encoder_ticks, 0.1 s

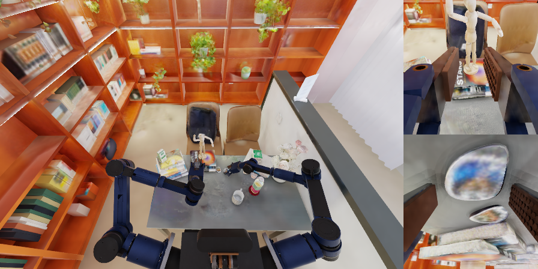R joints -18 62 -69 -83 -31 -13, 594 -139 15, 27 46 -85, -86 51 0, 67. L joints -32 65 -111 124 -90 73, 463 93 383, 89 -6 -45, -7 -100 1, 25. Camera -75 57 1256, 66 1 -75, 0 -100 -2
1842,2750,1266,1099,1699,1901,67,1686,2790,782,3456,1025,2877,25

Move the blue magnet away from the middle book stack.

1841,2751,1268,1099,1699,1900,61,1686,2790,782,3456,1025,2877,25
